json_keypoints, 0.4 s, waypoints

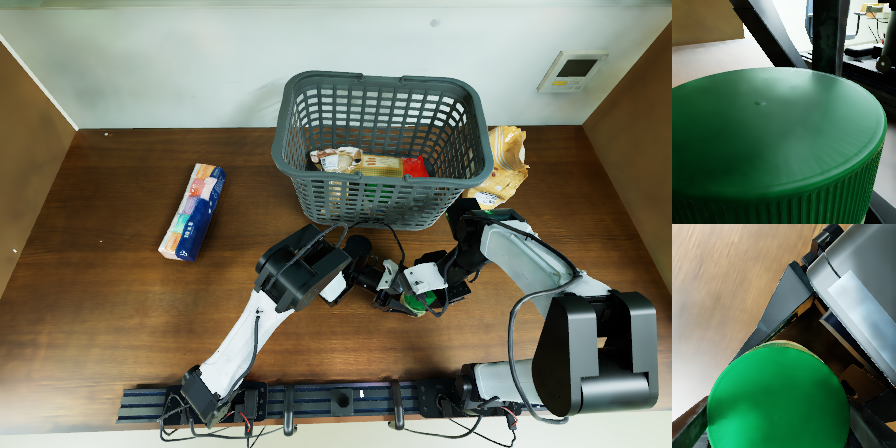R 203 -179 79, -16 37 -91, 93 38 -1, 66. L 198 -180 34, -48 -88 -5, -88 48 2, 63. Camera -18 27 802, 48 -2 -88, -2 -100 2
{"right": {"points": [222.5, -223.9, 188.9, 163.2, -195.4, 79.7, 243.1, -162.8, 78.9]}, "left": {"points": [255.1, -74.6, 40.0, 161.6, -160.3, 34.9, 234.2, -199.6, 33.1]}}

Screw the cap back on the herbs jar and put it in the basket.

{"right": {"points": [204.6, -227.7, 187.7, 165.0, -180.7, 78.9, 234.8, -176.5, 77.8]}, "left": {"points": [254.0, -74.8, 40.5, 168.1, -164.5, 35.1, 225.7, -195.7, 34.0]}}
